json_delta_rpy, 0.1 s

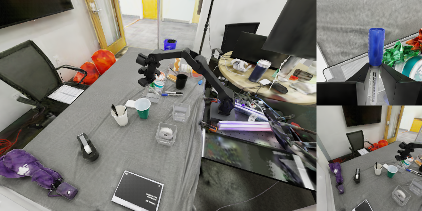R 535 -72 90, 25 -8 -97, -32 -95 0, 13. Camera 243 611 667, 20 -64 -74, -95 -30 0

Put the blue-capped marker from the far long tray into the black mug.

{"arm": {"position": {"x": -0.1, "y": 0.2, "z": 5.6}, "rotation": {"roll": 0.0, "pitch": -0.3, "yaw": 0.0}, "grip": 0.11}}
